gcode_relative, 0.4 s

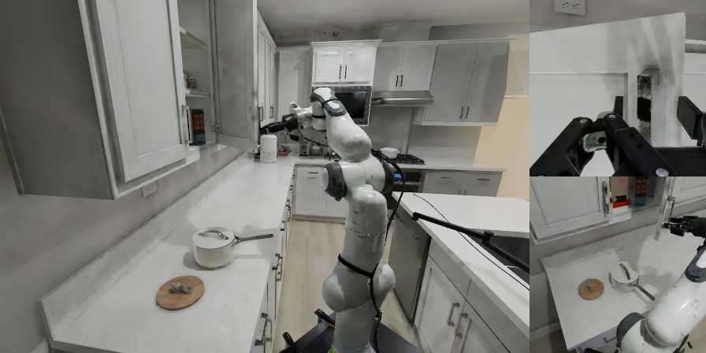R 566 -56 620, 44 86 -27, -89 45 0, 52. Camera -312 622 723, 75 -60 -27, -62 -78 0

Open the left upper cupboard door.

G91 G1 X-16.6 Y-21.7 Z8.7 A-0.2 B0.2 C-0.4 S52.0
